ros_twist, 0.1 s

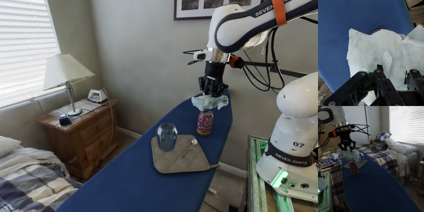R 297 -61 165, 5 -3 -100, -86 51 -6, 31. Camera 206 586 435, 42 -80 -43, -89 -45 -2

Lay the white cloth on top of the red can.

twist: {linear: {x: 0.006, y: 0.000, z: -0.067}, angular: {x: 0.00, y: 0.00, z: 0.00}}
gripper: {position: 0.000}
